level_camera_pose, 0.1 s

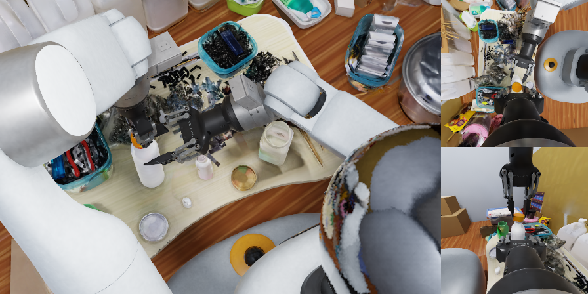R -137 1088 445, -89 38 -24, -26 0 96, 48. L -140 1019 445, 1 100 0, 52 0 -85, 36. Camera 1230, 0 92 38, 100 0 0
R466772361411538476474500596048 L465755361501600500552500415036

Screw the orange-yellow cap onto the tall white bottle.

R466772361411538476474500596004 L465755361501600500548500412000
